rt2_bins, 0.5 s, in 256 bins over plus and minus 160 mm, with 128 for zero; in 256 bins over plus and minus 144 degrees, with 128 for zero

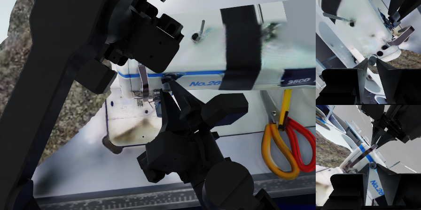R 324 -45 207, 96 29 -4, 22 -63 75, 15. L 412 2 246, 36 -19 -91, -67 63 -40, 17. Camera 85 -1 847, 32 -4 -95, -11 -99 0

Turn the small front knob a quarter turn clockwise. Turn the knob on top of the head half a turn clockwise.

0 127 128 129 129 129 127 164 129 126 129 147 127 82 226
